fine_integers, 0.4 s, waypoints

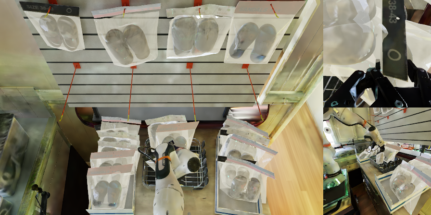R 629 -39 227, 60 28 -75, 59 48 65, 45. Camera -16 2 1504, 59 2 -80, 3 -100 0
62855,-3939,22729,11897,23084,7761,4456

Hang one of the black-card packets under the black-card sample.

61331,-4043,28039,11882,22527,8228,408
